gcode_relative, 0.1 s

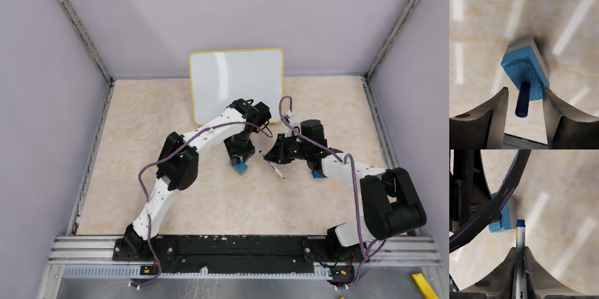R 304 -107 88, 46 72 -52, 43 -69 -58, 9. L 302 -4 63, 9 16 -98, 33 -94 -12, 36. Camera -168 8 960, 49 4 -87, 1 -100 -4

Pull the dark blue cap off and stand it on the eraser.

T1 G91 G1 X0.0 Y0.0 Z0.0 A0.0 B0.0 C0.0 S0.0
T2 G91 G1 X-1.2 Y3.4 Z13.2 A-0.2 B-0.8 C-0.3 S36.3
